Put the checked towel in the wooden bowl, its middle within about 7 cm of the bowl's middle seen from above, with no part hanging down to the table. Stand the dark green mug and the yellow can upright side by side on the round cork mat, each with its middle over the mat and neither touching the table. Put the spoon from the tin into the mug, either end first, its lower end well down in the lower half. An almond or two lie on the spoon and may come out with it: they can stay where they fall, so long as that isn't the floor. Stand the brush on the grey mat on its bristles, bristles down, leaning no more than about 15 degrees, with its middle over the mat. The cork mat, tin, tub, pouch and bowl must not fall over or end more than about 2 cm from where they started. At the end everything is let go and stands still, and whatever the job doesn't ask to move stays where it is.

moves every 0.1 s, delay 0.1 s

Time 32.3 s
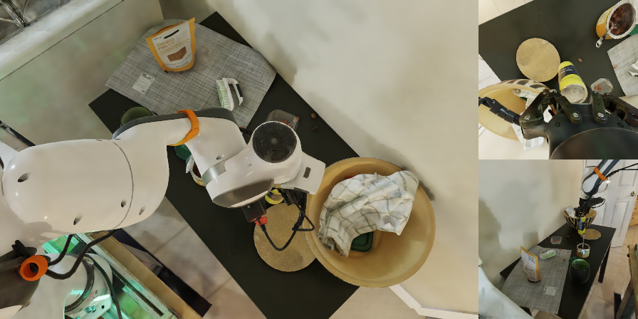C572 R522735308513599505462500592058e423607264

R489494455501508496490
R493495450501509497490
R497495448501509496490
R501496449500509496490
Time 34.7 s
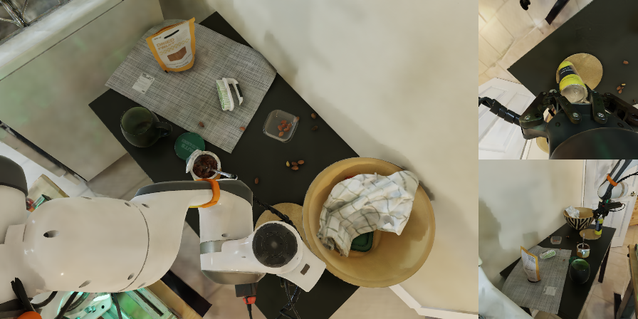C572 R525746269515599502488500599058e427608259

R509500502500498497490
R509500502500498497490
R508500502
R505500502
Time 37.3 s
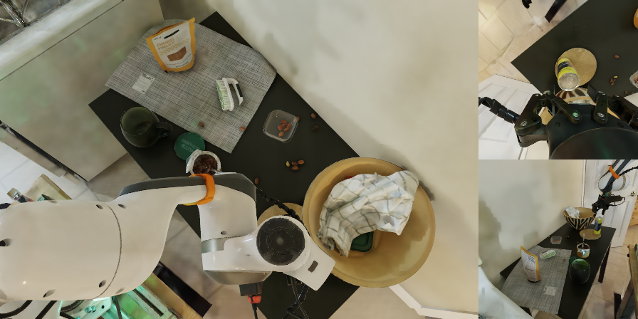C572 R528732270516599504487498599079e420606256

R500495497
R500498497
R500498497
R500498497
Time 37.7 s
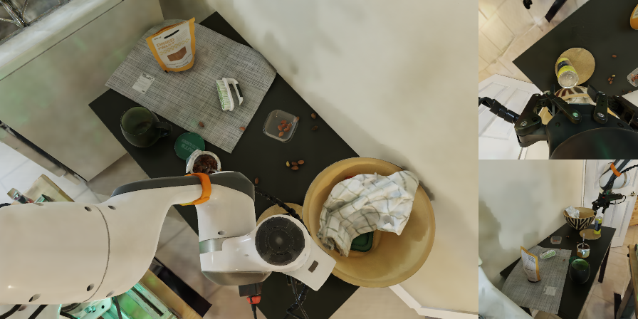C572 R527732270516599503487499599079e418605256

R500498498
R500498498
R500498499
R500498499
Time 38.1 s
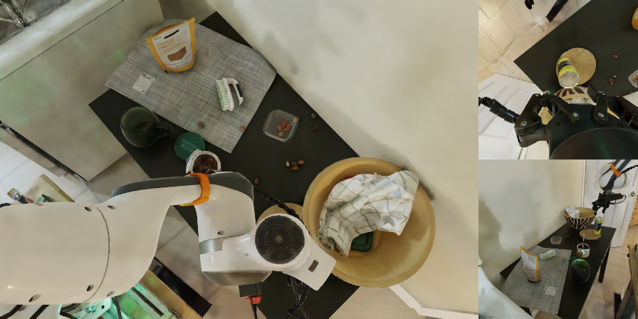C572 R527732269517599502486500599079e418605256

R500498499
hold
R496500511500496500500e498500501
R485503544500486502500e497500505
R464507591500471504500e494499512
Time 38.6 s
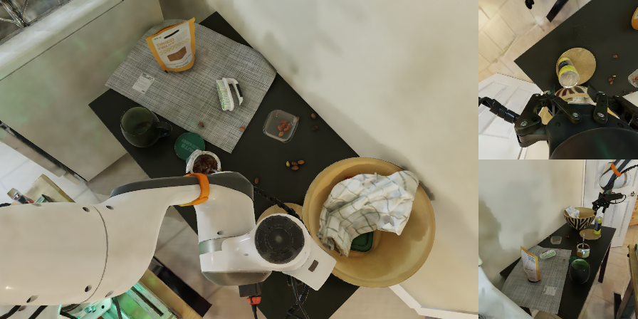C572 R527731270516599503485500599079e417605256

R433511638500455507500e490499517
R441510613501463505500e491499514
R414511625501455507500e487499514
R383512627500445508500e482498514
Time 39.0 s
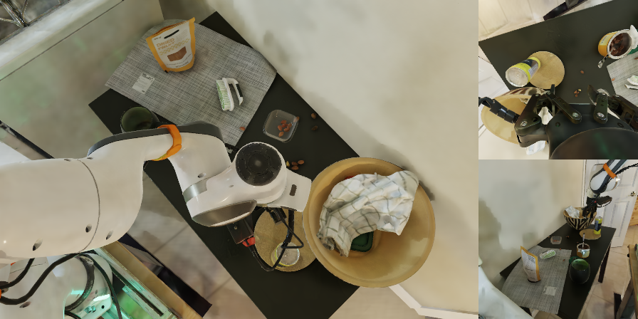C572 R512734304509599506451500587079e415605260

R403510596501456507500e485499510
R374510598501450507500e480498510
R413507557501465505500e486499504
R384508559500455507500e482499504
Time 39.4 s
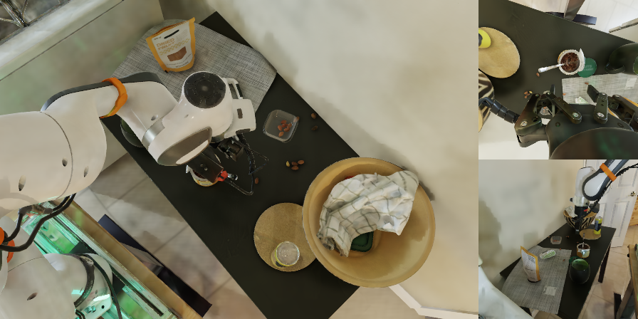C572 R476737340498600506413495550079e410605265

R362508553499449508500e479499503
R389506539500460506500e483499502
R384506529500460506500e482499500
R399506514500464506500e484499497
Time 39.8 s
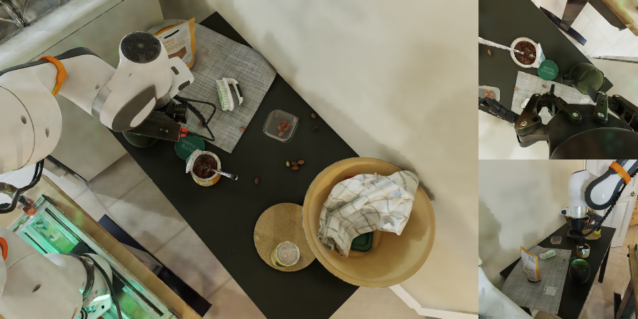C572 R440739354491600500401491509079e405604266

R419505506500470505500e488499497
R449503503501481504500e492499497
R476501500501490503500
R492500499502495503500
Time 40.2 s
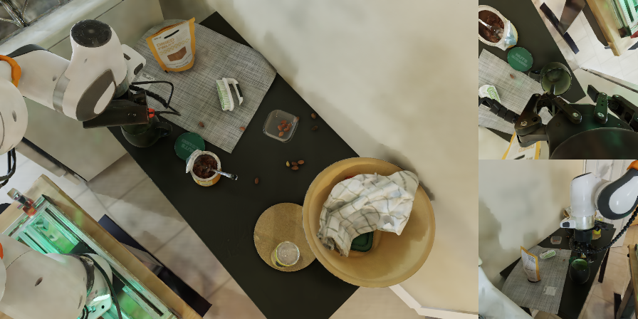C572 R421740355489599496402488485079e402604266

R496500500502498503500
R497500500502499502500
R497500500
R498500500
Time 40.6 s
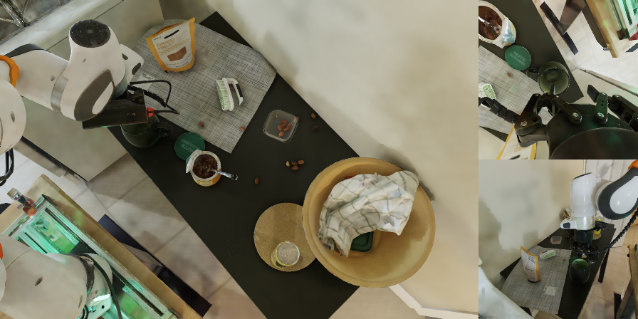C572 R420740355487599496402487484079e402604266

hold
hold
hold
hold
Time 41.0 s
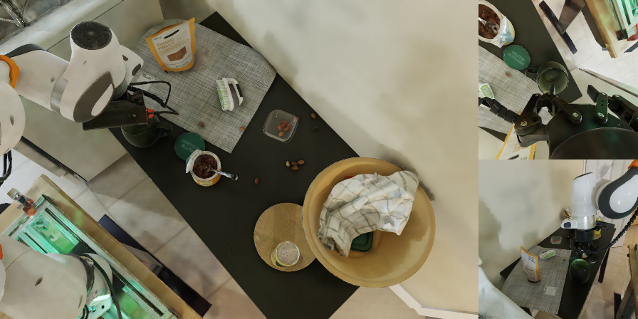C572 R420740355486599497402486483079e401604265

R500501502
R500501502
R499512502501500500466
R497521502501499500466
R496523501500499500470
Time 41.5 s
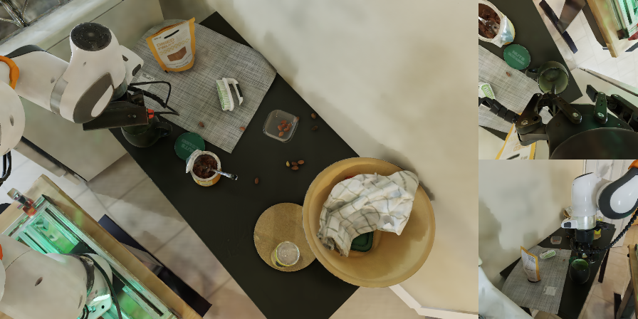C572 R420741355487599498402487483070e401604266

R495525502499499501480
R496524503499500501490
R496522504
R496520504
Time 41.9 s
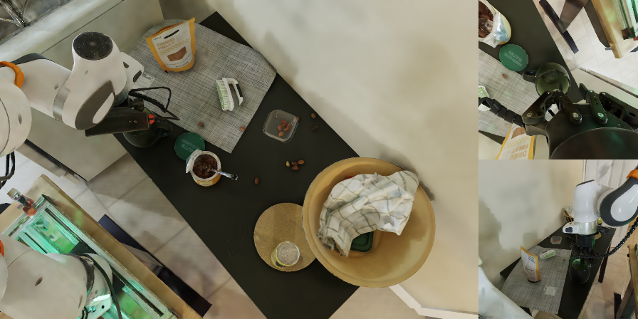C572 R420747354487599498402487483045e403605269

R496518504
R496516504
R496515504
R496515504
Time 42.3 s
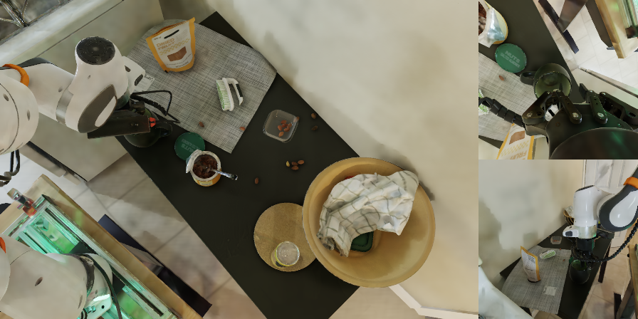C572 R419750354487599498402487483045e404606272

R495514504
R496512504
R496509503
R496507503
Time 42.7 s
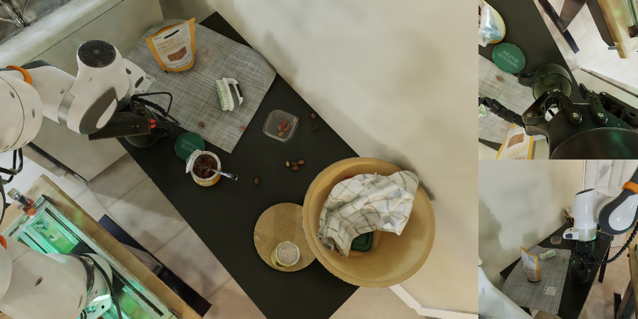C572 R419752354487599498402487483045e405606274

R497506504
R497505504
R497505504
R497505503
R497504504
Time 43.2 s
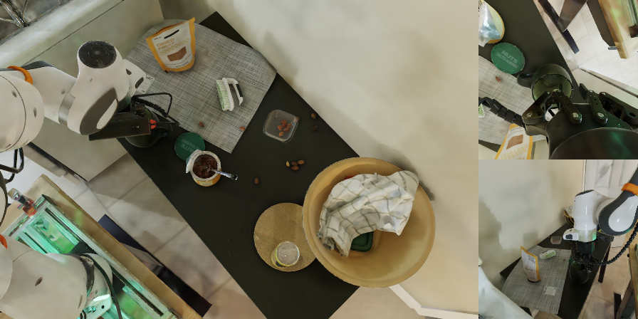C572 R419753354487599498402487483045e405606275

R498502504
R499500504
R501499503
R501498501
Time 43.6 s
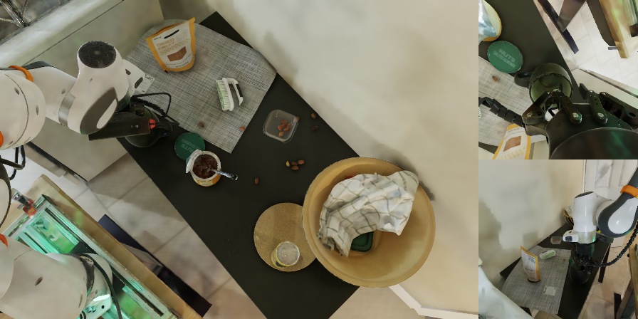C572 R418754355486599498403486483045e406607276

hold
hold
hold
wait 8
R499499499500500500460
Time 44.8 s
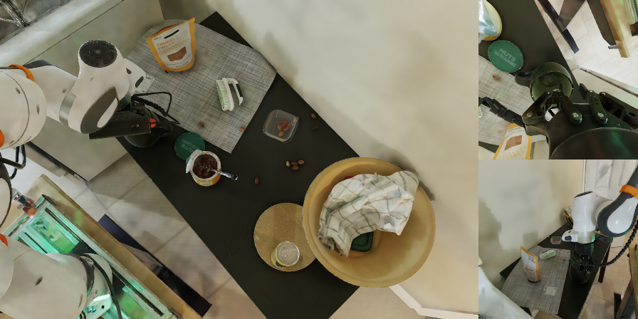C572 R418754355486599498402486483045e406607276

R500499499500500500460
R500499500500500500460
R500499500500500500469
R500499500500500500479
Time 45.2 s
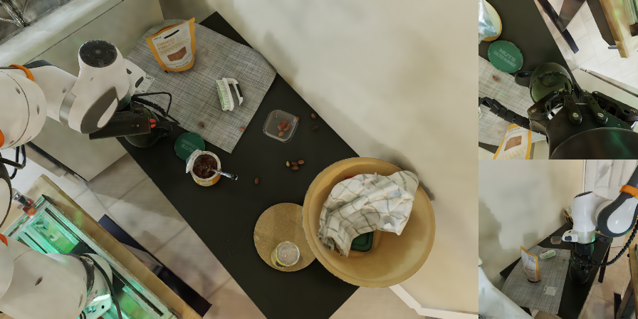C572 R418754355486599498402486483012e406607276

R500499500500500500489
R500499500500500500494
R500499500500500500494
R500499500500500500494
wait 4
R500489500
R500478500
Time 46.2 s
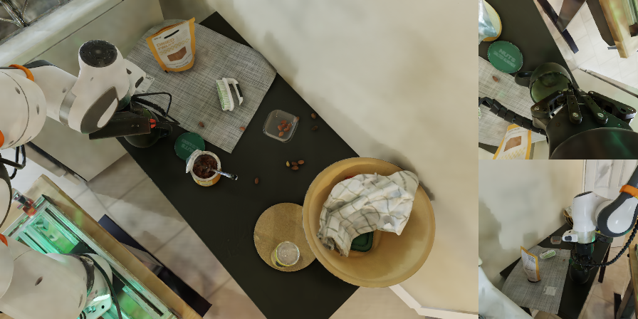C572 R418754355486599497403486483007e406607276

R501460501
R501445503
R502440504
R502441503
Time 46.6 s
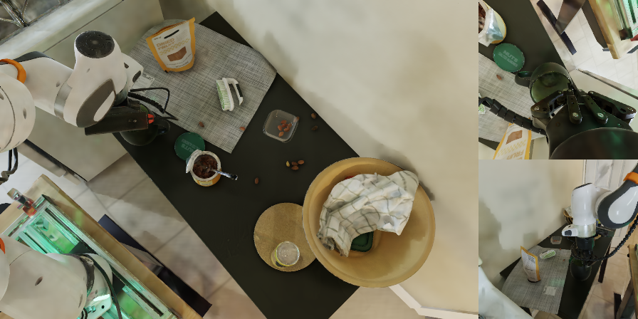C572 R418743355485599496403484482007e402605268

R502459502
R502477501
R502491502
R503499502
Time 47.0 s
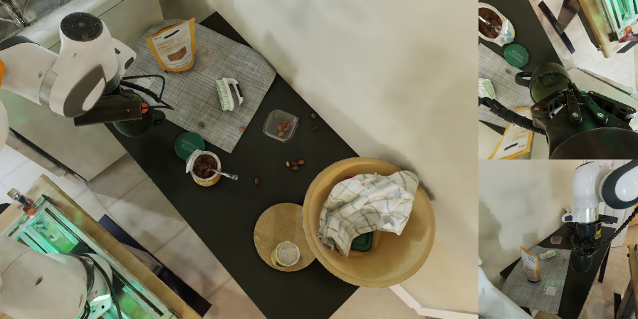C572 R417732354485599498403485481007e398604260

R503502502
R503502503
R503502503
R503502503
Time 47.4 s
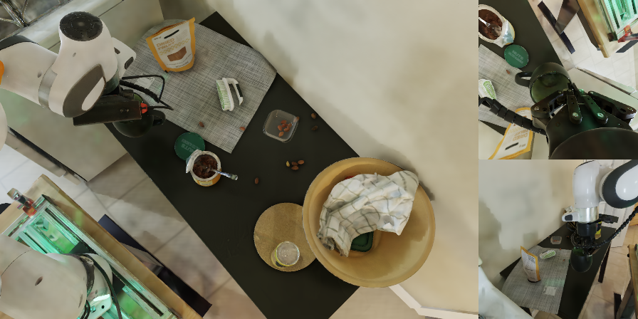C572 R417732354485599497403485482007e398604259

R503502503
R503502503
R503501503
R503501503
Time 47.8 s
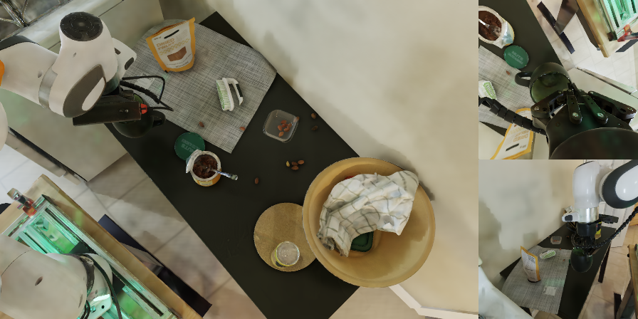C572 R417732354485599497403485483007e398604259

R502500503
R501500502
hold
hold
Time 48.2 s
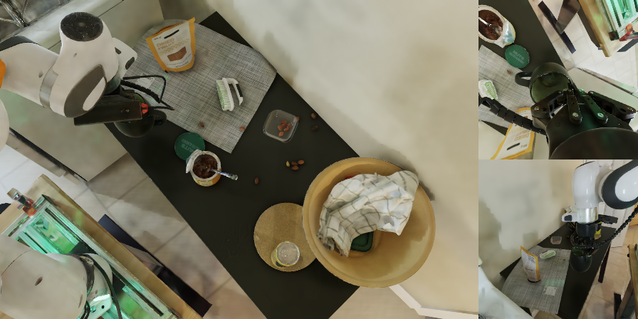C572 R418733355486599498402486483007e399604260

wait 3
R505496494500505500494
R510493488500510500494
R517487478500517500494
R522481470500522500494
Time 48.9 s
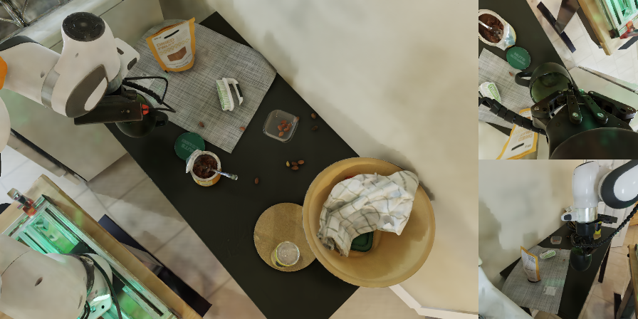C572 R421732355486599499401486491007e398604258

R524477461500525500494
R522475456500526500494
R521474454501527501494
R519475455501527501494
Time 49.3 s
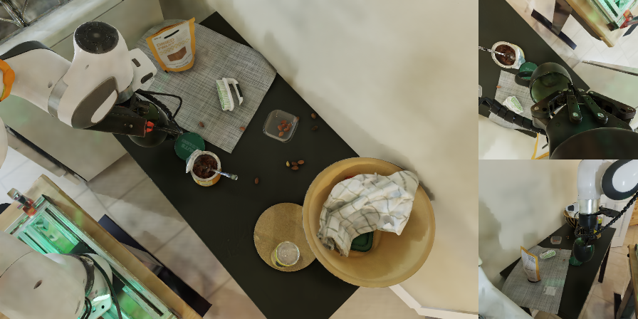C572 R429728348487599501402487513007e395604252

R519477456501527501494
R520480459501527502494
R522483462501527502494
R524485464501527502494
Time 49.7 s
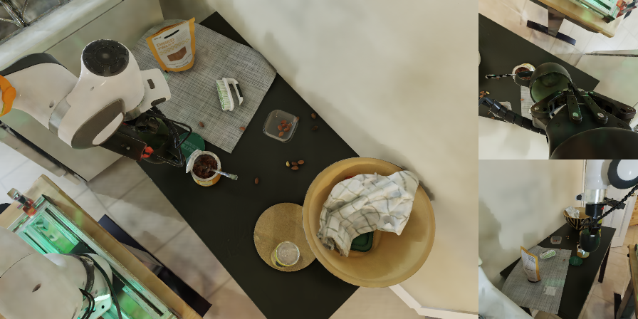C572 R438722338489599505409488539007e389605243

R526488468500527502494
R527491470500527502494
R530494473500527502494
R532496475500527502494
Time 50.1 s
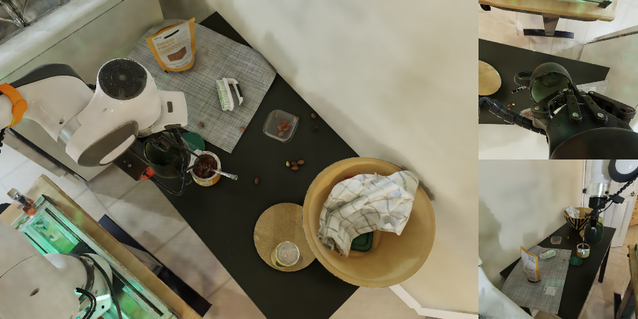C572 R450718330491599510426487566007e384606240

R534497477500527502494
R537498480500527501494
R539498484500527501494
R541499487500527501494
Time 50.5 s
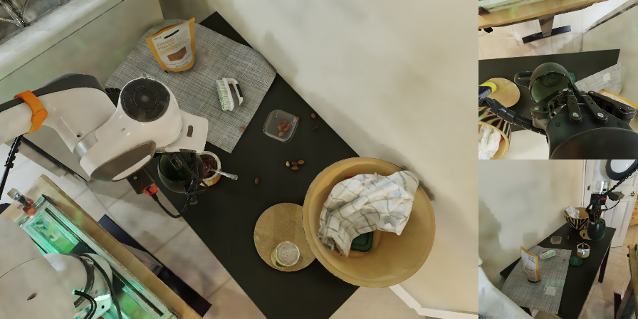C572 R461718324494599512447487584007e383606242

R542500488500526501494
R544501489500526501494
R544502488500526501494
R544502488500527502494
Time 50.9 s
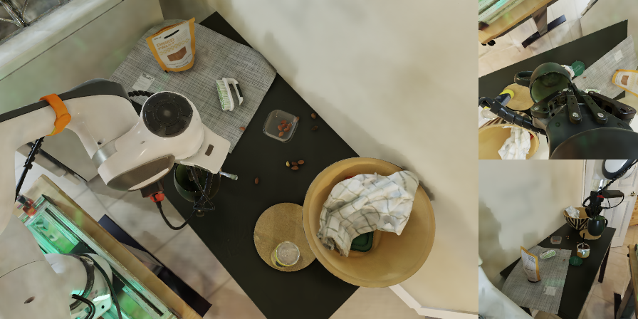C572 R473717320498599513472487595007e386605246

R544502488501527502494
R545502488501527502494
R545502488500527502494
R545502488500527502494
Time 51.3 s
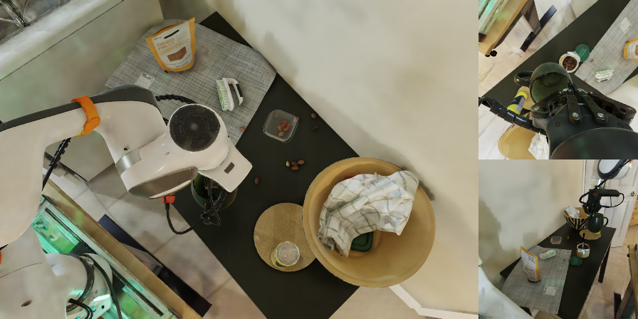C572 R487717316501599514500486599007e391604251

R545506489500525502494
R546511489500522501494
R540513490500518501494
R539520490500513502494
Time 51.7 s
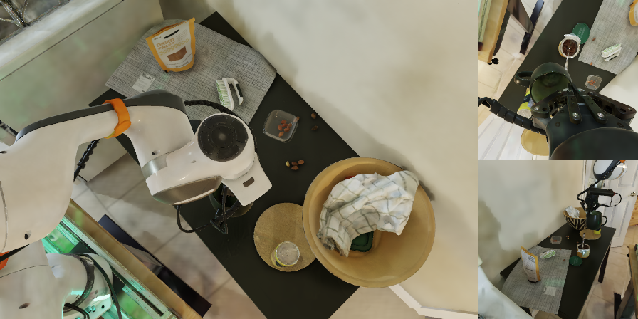C572 R500719312505599514523486596007e399603255

R538525490500510502494
R539530490500508502494
R530524492500505502494
R529527493500503502494
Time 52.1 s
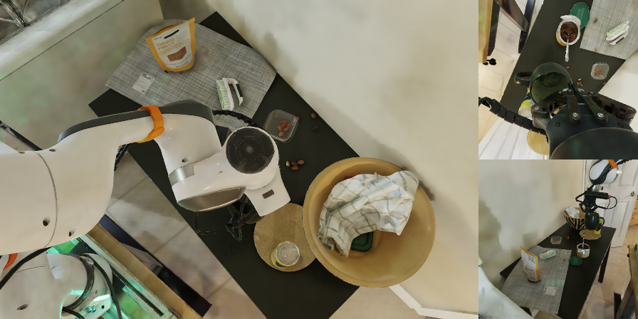C572 R510726309505599513532486594007e410604259

R529529493
R532533492
R525527493
R524531493
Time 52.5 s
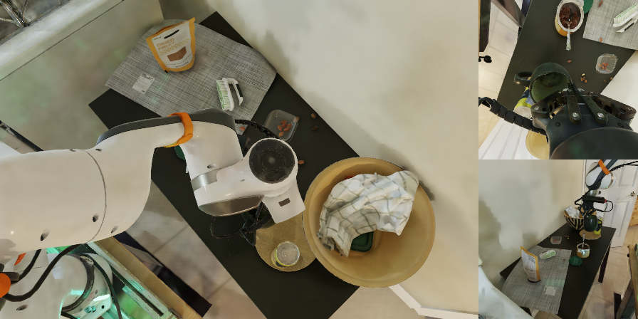C572 R517732307505599513535486593007e419606262

R521531494
R520530494
R516527495
R511524497
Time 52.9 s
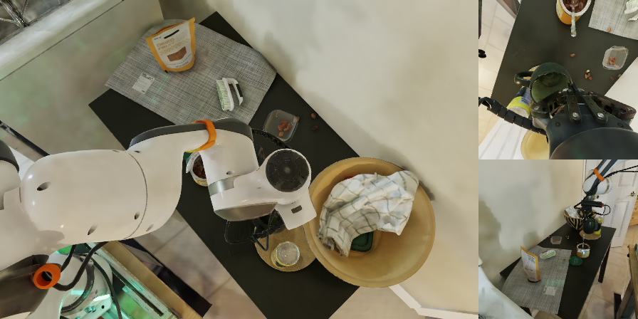C572 R524742305505599512535487593007e429609265

R507521498
R503518499
R501514499
R500512498
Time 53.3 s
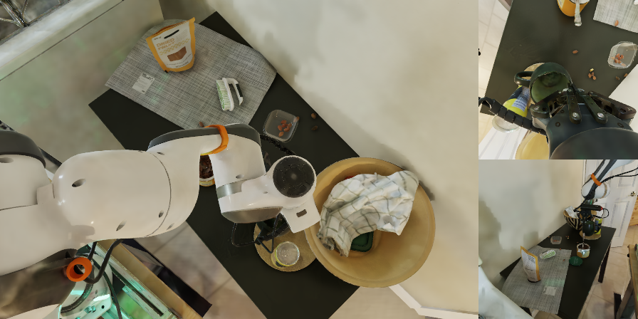C572 R526747305505599512534487593007e434612267

R500510498
R499510499
R499510499
R499509499
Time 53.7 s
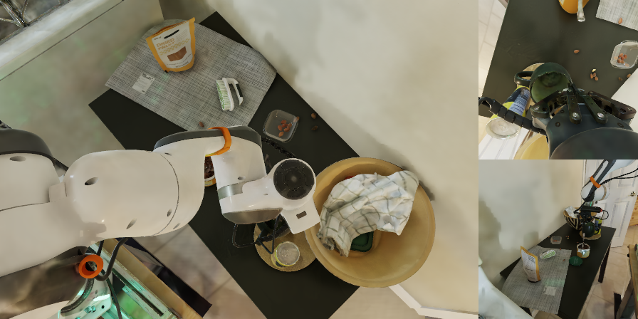C572 R526751304505599512534487593007e436613268

R498506499
R498503499
R498502499
R498502499
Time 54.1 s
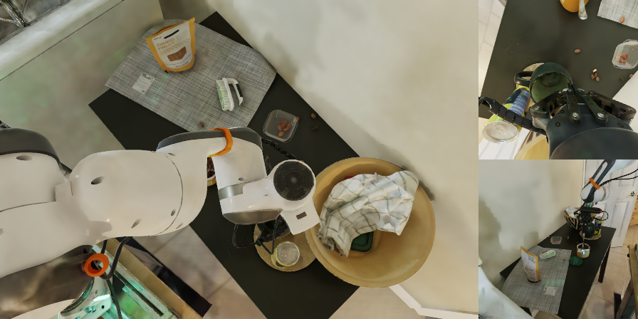C572 R526752304505599512534487593007e437613268

R498502499
R498502499
R498502499
R498502500
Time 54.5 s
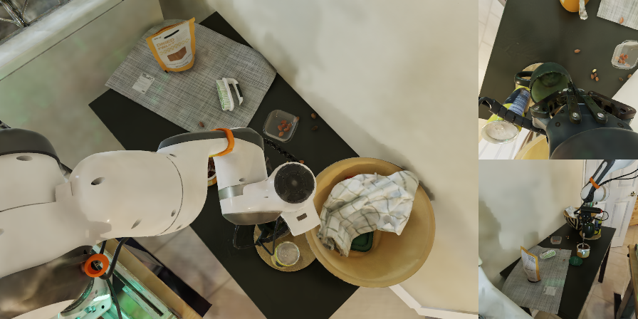C572 R526752304505599514534486593007e437613268

R497502500
R497502500
R497502500
R497502500
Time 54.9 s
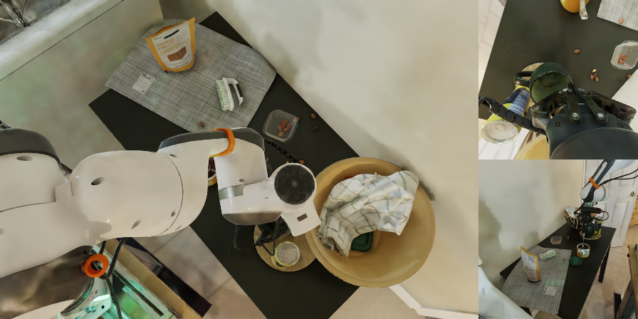C572 R526752304505599514533486593007e437613268

R498502500
R498502500499500500531
R498502500500500500531
R498502499500501500529
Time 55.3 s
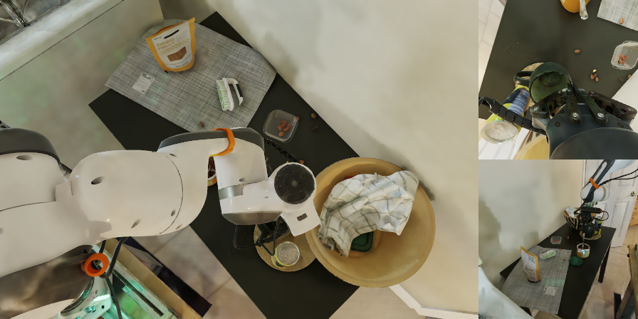C572 R526752304504599514533486593014e437613268

R499501498500501500519
R500500498500501500509
hold
hold
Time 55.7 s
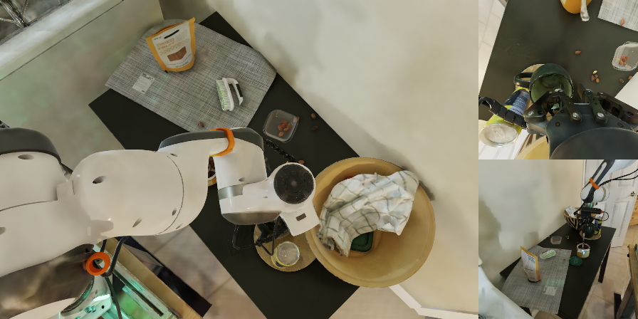C572 R526752304504599513534486593038e436613268

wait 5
R499484498
R498468495
R497454494
R494444492
R492455493
R492470494
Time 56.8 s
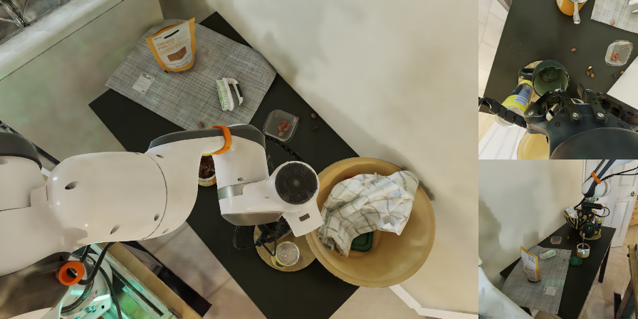C572 R527740303506599515534484592038e431610266

R492486495498499502500
R492497495497499502500
R492500495497499502500
R493500496497499502500
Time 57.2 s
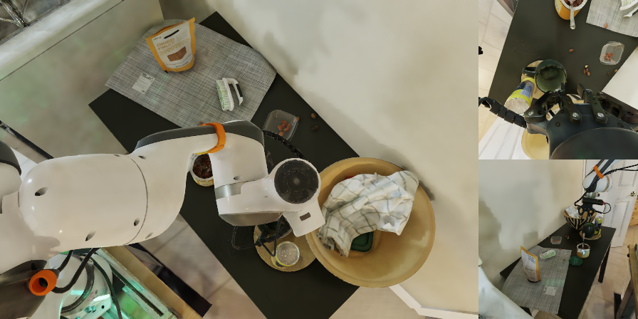C572 R526737303506599515534484593038e427609264

R495498497
R497497498
R499496499
R500497500
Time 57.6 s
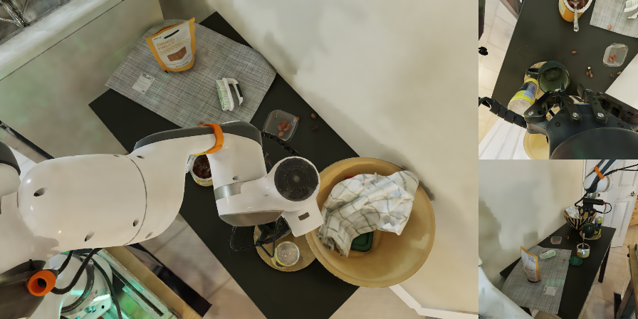C572 R525737302504599513534486593038e427609264

R500498501
hold
hold
R492503505501501503500e501500501
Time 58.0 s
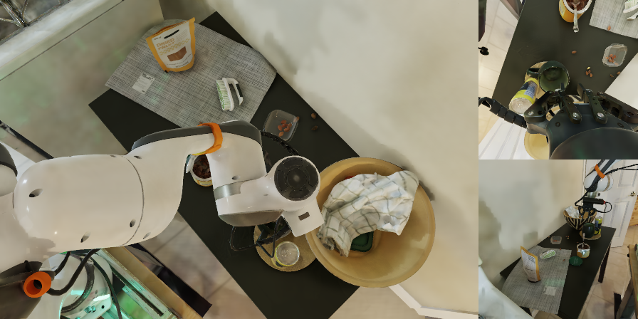C572 R525736302504599513534486593038e426608264

R472509516502505511500e501501504
R447513531502509521500e500501507
R426513543503512528500e500501509
R422509547503512529500e500502510
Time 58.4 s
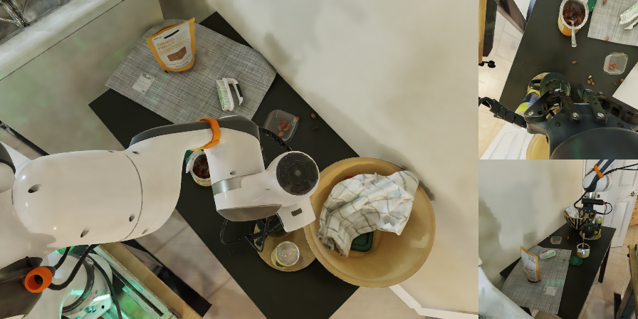C572 R511740308488598513542493591038e426608265

R439505538502510523500e501502508
R466502524502506514500e502502506
R487501513502504507500
R498501507502503503500
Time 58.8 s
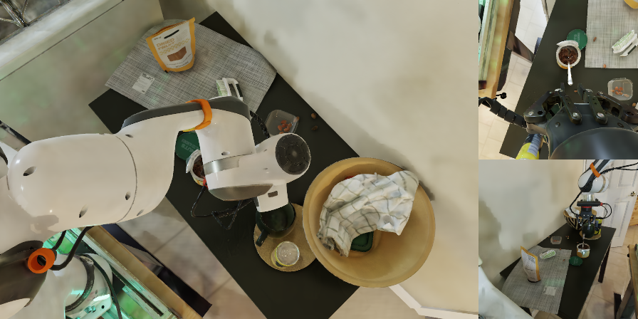C572 R495741316471595514548501588038e425608267

R503501505502502501500
R503501506502502501500
R503501506
R503501506
